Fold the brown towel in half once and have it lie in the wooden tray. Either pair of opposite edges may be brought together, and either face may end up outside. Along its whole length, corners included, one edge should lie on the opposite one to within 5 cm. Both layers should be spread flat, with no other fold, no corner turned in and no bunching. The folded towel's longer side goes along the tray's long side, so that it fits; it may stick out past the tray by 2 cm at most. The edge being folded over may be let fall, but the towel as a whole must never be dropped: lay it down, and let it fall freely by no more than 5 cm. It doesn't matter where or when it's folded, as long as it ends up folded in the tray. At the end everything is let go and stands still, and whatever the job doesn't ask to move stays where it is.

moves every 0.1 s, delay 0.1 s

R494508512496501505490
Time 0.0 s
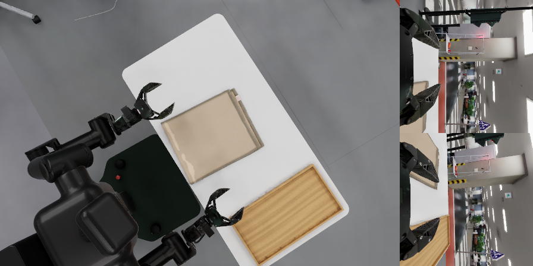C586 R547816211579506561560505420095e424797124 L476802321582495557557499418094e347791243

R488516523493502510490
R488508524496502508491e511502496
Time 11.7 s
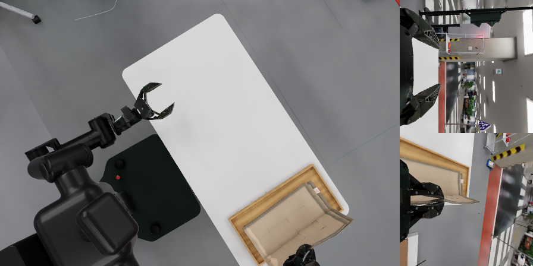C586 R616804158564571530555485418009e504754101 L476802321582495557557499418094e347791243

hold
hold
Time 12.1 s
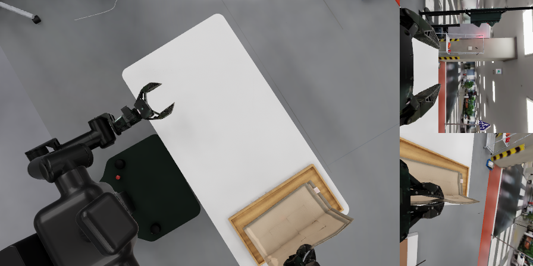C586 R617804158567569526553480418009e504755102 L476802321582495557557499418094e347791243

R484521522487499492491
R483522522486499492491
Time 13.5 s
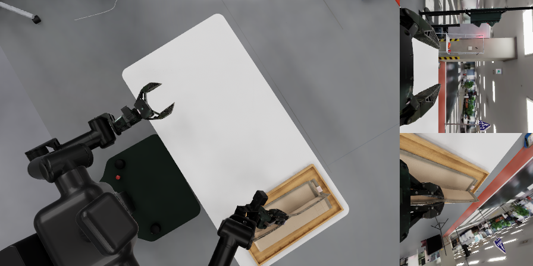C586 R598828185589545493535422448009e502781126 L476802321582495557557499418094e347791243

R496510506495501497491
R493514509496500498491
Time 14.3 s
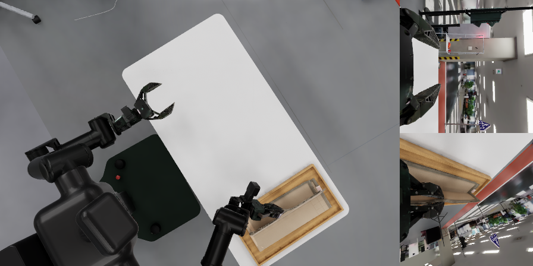C586 R596834190592538489529416455009e501785133 L476802321582495557557499418094e347791243

R498505501
R498503501
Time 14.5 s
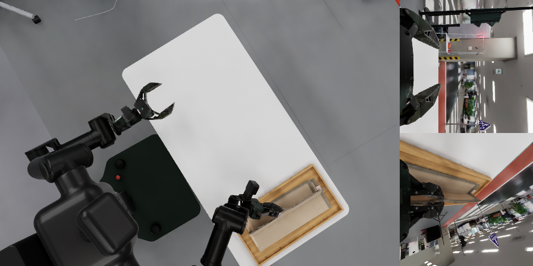C586 R595835190592537488529415456009e500785134 L476802321582495557557499418094e347791243

hold
hold
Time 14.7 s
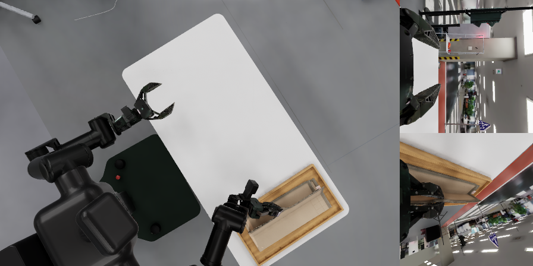C586 R595835190592537488529415456009e500785135 L476802321582495557557499418094e347791243

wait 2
R499501499500500500514
R499501499500500500509
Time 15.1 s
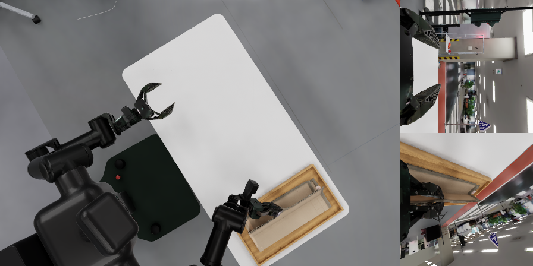C586 R595835190592537488529415456010e500785135 L476802321582495557557499418094e347791243

R492498500500500500524
R486496501500500500519
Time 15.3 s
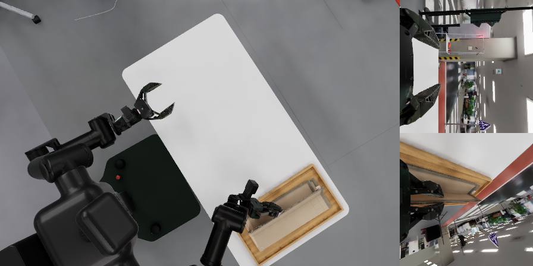C586 R595834190592537488528414457018e500786134 L476802321582495557557499418094e347791243

R477492504502499501523
R469488506504499502515
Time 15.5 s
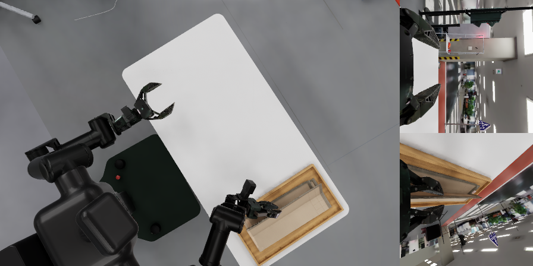C586 R592833190592537488528414457032e499787134 L476802321582495557557499418094e347791243

R472488506505499502509
R474488509510498504508
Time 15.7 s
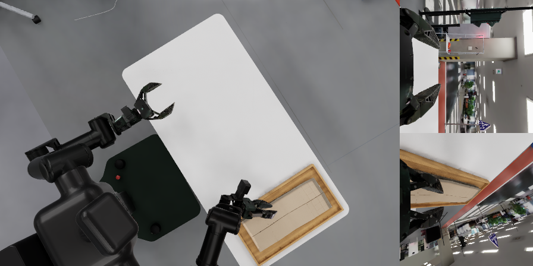C586 R584830192592539490530417454042e496788131 L476802321582495557557499418094e347791243

R474487511515497506505
R474483512517497506508e492497476
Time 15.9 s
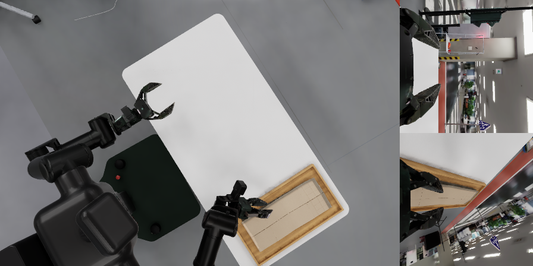C586 R579828195590544496535423446046e494789128 L476802321582495557557499418094e347791243

R474482513517497506506e493495476
R476480514517497505509
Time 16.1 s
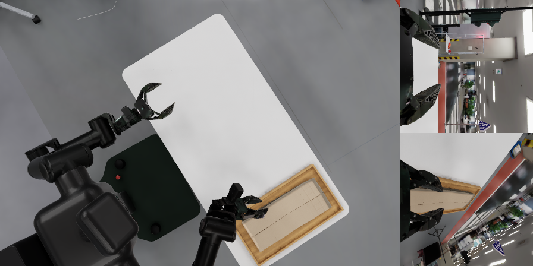C586 R573824198588548504540432438050e492789124 L476802321582495557557499418094e347791243

R476480516518497505506
R477480519517496506508
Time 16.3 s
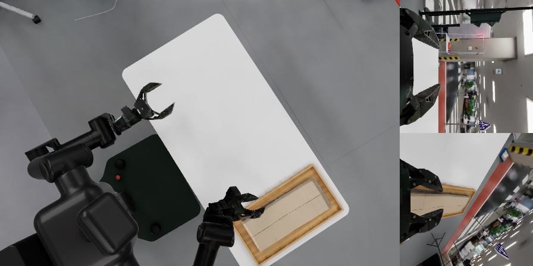C586 R568821202586550513544442431054e490789121 L476802321582495557557499418094e347791243

R478479521517496506506
R489487512510498503500
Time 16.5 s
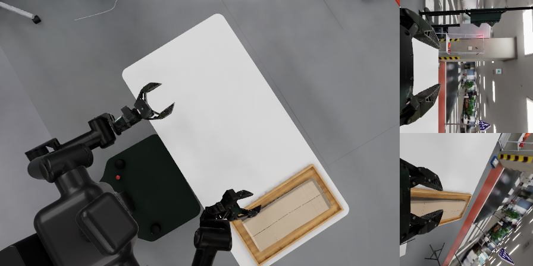C586 R564816206583552522549453426058e488789119 L476802321582495557557499418094e347791243

R497496503503500501500
hold
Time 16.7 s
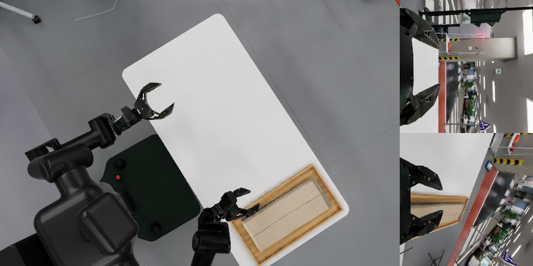C586 R563815207582552523549455425060e487789119 L476802321582495557557499418094e347791243

hold
hold
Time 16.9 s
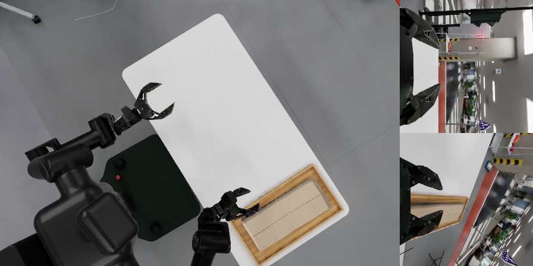C586 R563815207582552523549456425060e487789119 L476802321582495557557499418094e347791243

hold
hold
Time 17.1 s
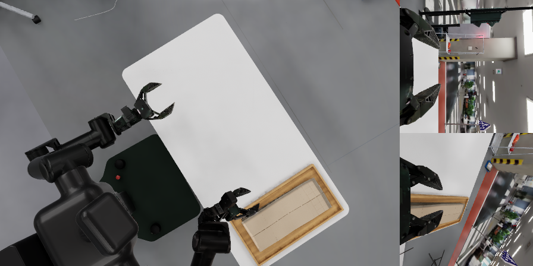C586 R563815207582552523549456425060e487789119 L476802321582495557557499418094e347791243

hold
hold
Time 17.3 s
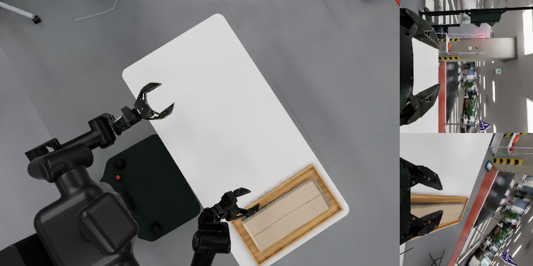C586 R563815207582552523549456425060e487789119 L476802321582495557557499418094e347791243

hold
hold
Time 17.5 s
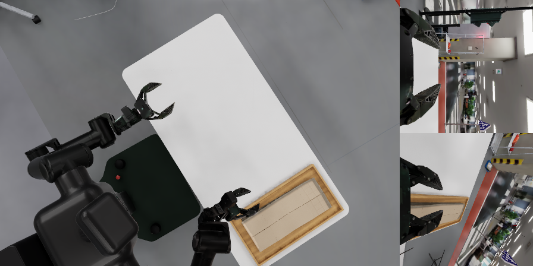C586 R563815207582552523549456425060e487789119 L476802321582495557557499418094e347791243

hold
hold
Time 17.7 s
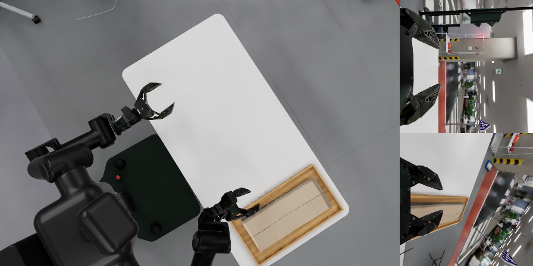C586 R563815207582552523549456425060e487789119 L476802321582495557557499418094e347791243

hold
hold
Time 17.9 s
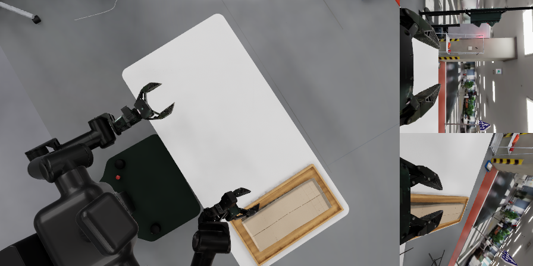C586 R563815207582552523549456425060e487789119 L476802321582495557557499418094e347791243

done
